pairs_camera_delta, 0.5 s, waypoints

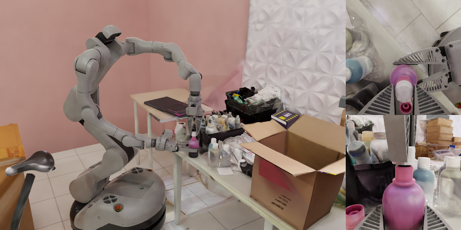R 129 201 1918, 98 13 14, 8 34 -94, 64. L 127 107 1884, 0 94 35, -98 -6 17, 30. Camera 902, 0 -94 -34

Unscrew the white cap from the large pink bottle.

R: position x=+0 y=+0 z=+0 rotation rx=+0.0 ry=+0.1 rz=+0.1 grip=-7 | L: position x=+0 y=-8 z=-4 rotation rx=-0.3 ry=-0.2 rz=+0.2 grip=-6
